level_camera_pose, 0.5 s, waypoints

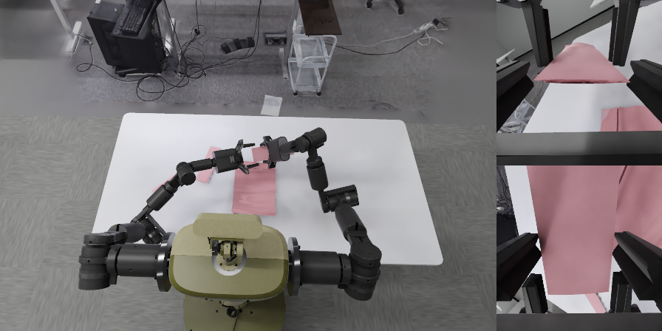R 94 1172 675, -33 86 39, 18 46 -87, 66. L 62 1166 666, 92 21 34, 20 47 -86, 78. Camera 1379, 2 89 46, 100 -2 0
R524793419467586539518546413066 L515792416592521534520547414078

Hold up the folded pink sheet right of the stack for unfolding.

R524793419467586539519546413063 L516792417592521533520547414078
